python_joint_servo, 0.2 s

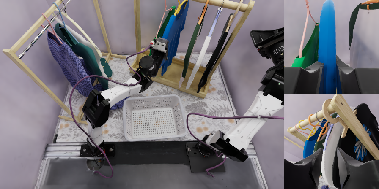R joints -40 70 110 -34 -40 45, 285 -377 564, 100 1 8, 6 -76 -65, 29. L joints -48 108 89 42 -20 9, 439 -79 405, 84 -40 37, -42 -91 -1, 14. Camera -191 30 943, 52 2 -86, 0 -100 -2
right.servo_j([-0.701, 1.223, 1.912, -0.589, -0.698, 0.783])
right.gripper.move(0.029)
left.servo_j([-0.835, 1.890, 1.559, 0.732, -0.353, 0.158])
left.gripper.move(0.014)

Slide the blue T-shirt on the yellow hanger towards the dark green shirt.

right.gripper.move(0.030)
left.servo_j([-0.839, 1.870, 1.560, 0.730, -0.355, 0.164])
left.gripper.move(0.000)
